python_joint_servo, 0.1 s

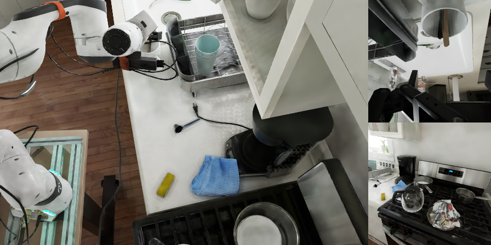R joints 34 -11 14 -135 62 153 -80, 375 480 254, 12 72 -68, -98 18 1, 89. Camera 473 -337 1136, 3 45 -89, 100 -6 0
arm.servo_j([0.594, -0.196, 0.250, -2.349, 1.085, 2.662, -1.392])
arm.gripper.move(0.089)

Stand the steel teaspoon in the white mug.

arm.servo_j([0.600, -0.194, 0.247, -2.344, 1.095, 2.664, -1.409])
